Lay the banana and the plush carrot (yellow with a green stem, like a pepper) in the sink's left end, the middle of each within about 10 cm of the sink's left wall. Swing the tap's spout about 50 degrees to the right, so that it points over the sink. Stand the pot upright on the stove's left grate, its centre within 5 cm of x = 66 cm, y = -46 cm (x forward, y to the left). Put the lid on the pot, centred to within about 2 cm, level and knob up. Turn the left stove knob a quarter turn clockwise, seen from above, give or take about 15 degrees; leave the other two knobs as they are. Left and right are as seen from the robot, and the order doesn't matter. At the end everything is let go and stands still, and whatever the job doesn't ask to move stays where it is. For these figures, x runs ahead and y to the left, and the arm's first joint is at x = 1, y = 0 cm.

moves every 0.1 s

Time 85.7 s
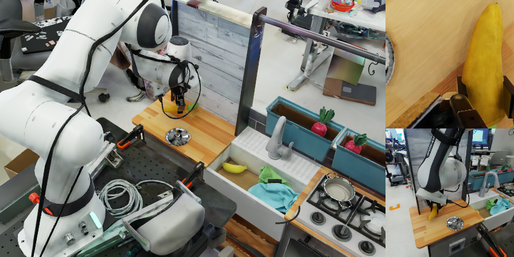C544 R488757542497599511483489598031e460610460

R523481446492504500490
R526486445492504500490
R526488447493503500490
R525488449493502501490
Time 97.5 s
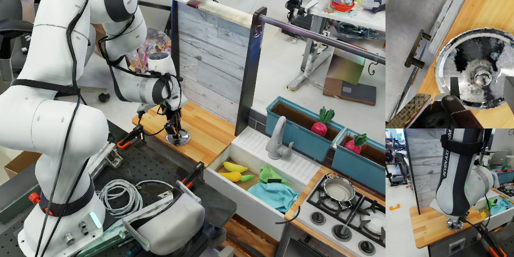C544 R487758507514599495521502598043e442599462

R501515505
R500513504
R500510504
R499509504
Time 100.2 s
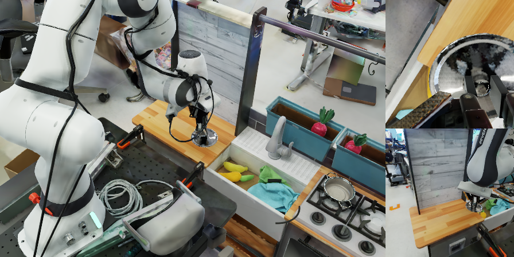C544 R514743488514599497512501599017e458586448

R520478457500491501490
R520478457500491500490
R520479457500491500490
R520480457500490500490
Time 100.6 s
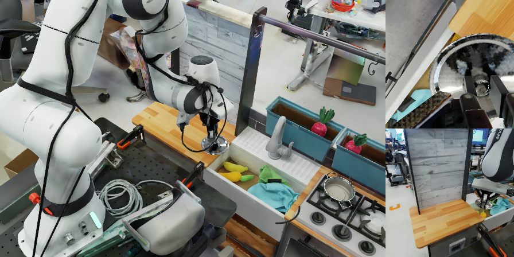C544 R522741477514599497507502600017e464583441

R520481458501491501490
R520482458501492501490
R521483458501493501490
R521485458500493500490
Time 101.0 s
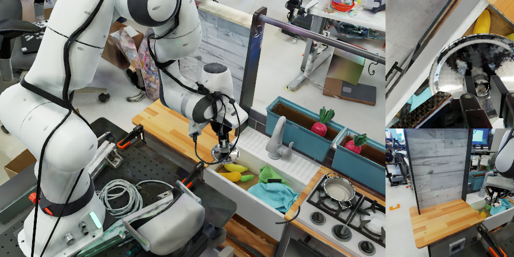C544 R531739465514599498503501600017e471581434

R521488460500493500490
R521491461500492500490
R524493464500492500490
R528495467500492500490
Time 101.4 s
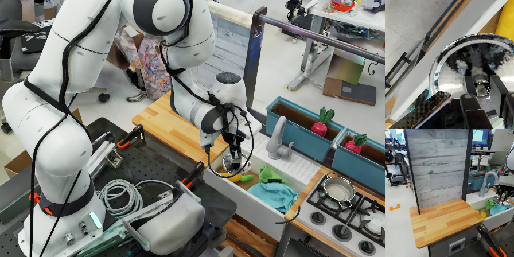C544 R539739453514599499499501600017e477581426

R534495472500493500490
R539497477500493500490
R542499481500493500490
R543502482499493501490
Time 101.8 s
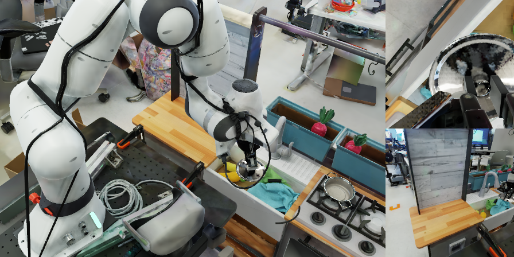C544 R551737446515599501496500600017e483582419

R544503484498493501490
R545504485498492502490
R546503487498491502490
R547503488498491501490
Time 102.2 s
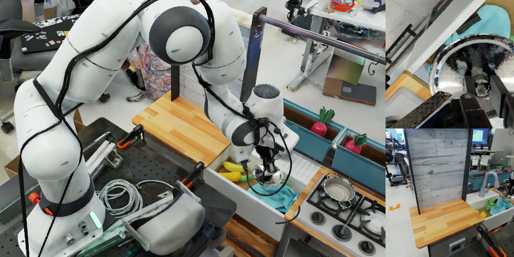C544 R564738442515599502492499600017e488587414

R548503488498491501490
R548503489498491501490
R548503490498491501490
R549503491498490501490
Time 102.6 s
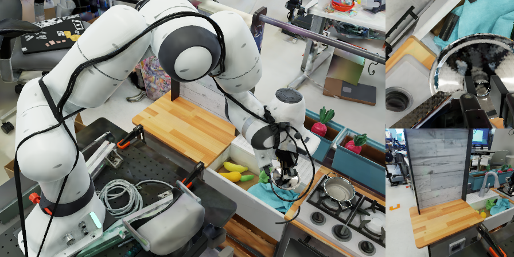C544 R578738438515599503487499599017e494592409

R549503491498491501490
R550503492498491502490
R550503492498491502490
R551503493498491501490
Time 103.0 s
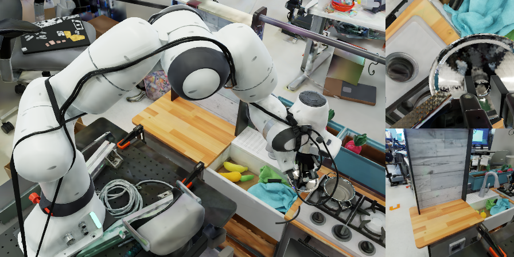C544 R592739436514599503482499598017e498600406

R552503494498491501490
R552504494498492501490
R552504495498492501490
R551504495498492500490
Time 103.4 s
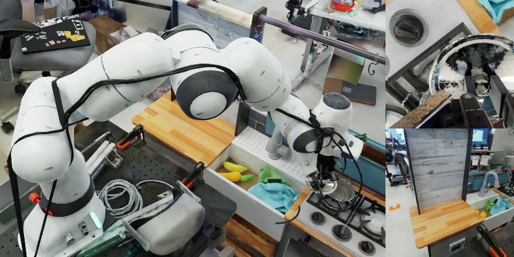C544 R606739434514599504477499597017e502610404

R539504497498493500490
R534506497498494500490
R529507498498494501490
R527506498498494501490
